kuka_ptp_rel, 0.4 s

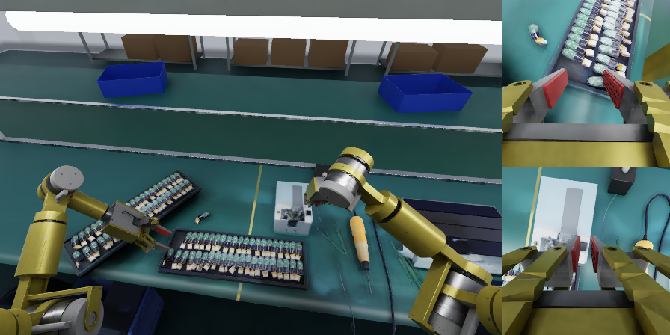R joints -60 94 -143 98 2 -104 -127, 560 -202 152, 42 1 -91, 1 -100 -1, 15. L joints -114 -94 83 -86 -32 106 74, 483 292 57, 5 -61 -79, -98 -17 7, 53. Torso joints 348. Base. Camera 60 1 781, 73 0 -68, -1 -100 -1

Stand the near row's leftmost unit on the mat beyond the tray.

R: GRIP(17.0)
L: PTP_REL {A1 -0.73, A2 -1.65, A3 -5.04, A4 0.45, A5 -0.27, A6 5.70, A7 5.80}
L: GRIP(55.3)
